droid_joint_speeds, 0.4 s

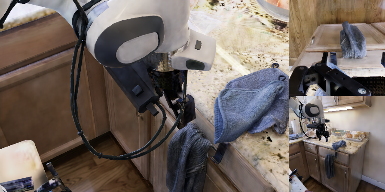R joints 2 -27 2 -153 2 133 0, 408 32 113, 11 1 -99, -7 100 0, 88. Camera 114 -431 755, 30 60 -74, 89 -45 0

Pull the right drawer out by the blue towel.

[0.06, 0.30, 0.02, -0.14, 0.06, 0.61, -0.01, 0.00]
